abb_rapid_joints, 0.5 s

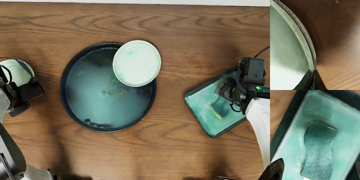R joints -8 82 53 -38 9 23, 317 -319 114, 36 -21 -91, -50 -86 0, 84. L joints 29 98 53 -27 -2 85, 300 426 40, 25 19 -95, -78 -54 -31, 2. Camera 29 16 901, 35 0 -94, 2 -100 1
T_ROB_R: MoveAbsJ [-7.5,82.5,53.2,-37.7,9.4,22.8], vmax, fine, tool0;
T_ROB_R: g_MoveTo 84.1;
T_ROB_L: MoveAbsJ [28.8,98.3,53.1,-27.1,-1.7,85.1], vmax, fine, tool0;
T_ROB_L: g_MoveTo 2.3;

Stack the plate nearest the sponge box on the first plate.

T_ROB_R: g_MoveTo 84.3;
T_ROB_L: MoveAbsJ [28.8,98.3,53.0,-26.9,-1.6,85.1], vmax, fine, tool0;
T_ROB_L: g_MoveTo 24.6;
